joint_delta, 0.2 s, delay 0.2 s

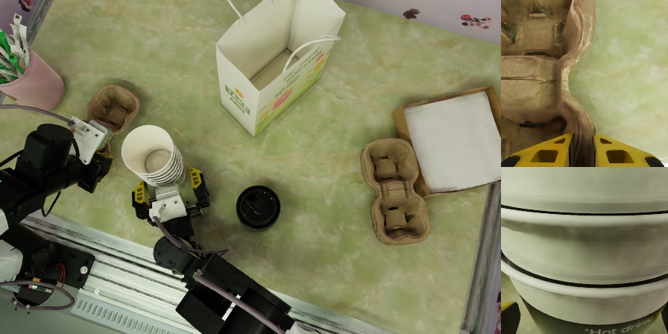R joints 74 126 41 76 40 4, 231 107 56, 82 56 -12, 56 -83 1, 92. L joints -12 53 21 -23 1 1, 234 256 45, 55 -12 -83, -22 -98 0, 12. Camera 116 -116 888, 22 8 -97, 31 -95 -1

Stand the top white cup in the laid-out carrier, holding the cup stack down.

R500500500500500500479 L503498497500504506516
